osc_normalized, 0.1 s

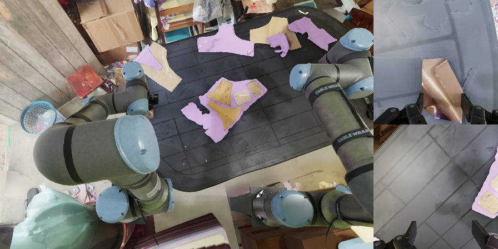R 475 -437 199, 2 -1 -100, 41 91 0, 85. L 451 263 34, -2 2 -100, -12 99 2, 62. Camera 22 51 1026, 32 1 -95, 2 -100 0

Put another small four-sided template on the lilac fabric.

[0.000, 0.000, 0.000, 0.000, 0.000, 0.000, -0.95, 0.000, 0.000, 0.004, 0.000, 0.000, 0.000, -0.28]
